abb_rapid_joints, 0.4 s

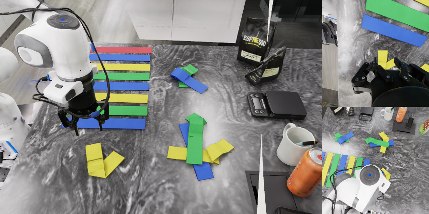R joints -30 -28 0 -150 -4 125 54, 337 -202 84, 1 -7 -100, 99 14 0, 66. Camera 472 -766 711, 11 71 -70, 99 -14 1
MoveAbsJ [-29.5,-27.7,0.3,-150.2,-3.6,124.7,54.1], vmax, fine, tool0;
g_MoveTo 66.4;

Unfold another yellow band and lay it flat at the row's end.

MoveAbsJ [-29.8,-22.1,0.1,-154.7,-4.1,134.8,54.5], vmax, fine, tool0;
g_MoveTo 66.6;
